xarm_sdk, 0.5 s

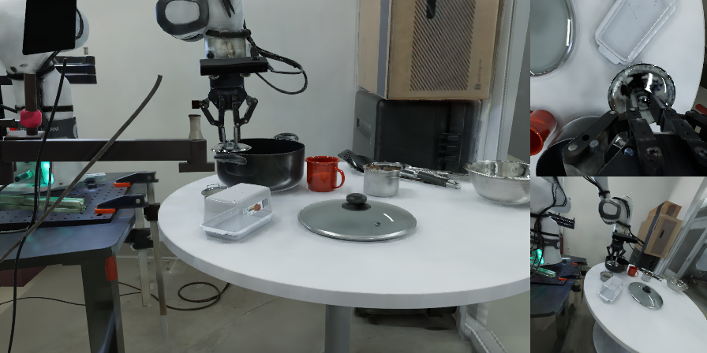R 396 -46 167, 3 -2 -100, -100 -2 -3, 18. Camera 341 -1095 346, 12 96 -25, 99 -13 0
arm.set_servo_cartesian([396.0, -45.8, 167.4, -178.4, -1.1, -88.8])
arm.set_gripper_position(186)

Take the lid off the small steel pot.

arm.set_servo_cartesian([467.6, -37.1, 142.1, -180.2, 0.0, -88.5])
arm.set_gripper_position(0)
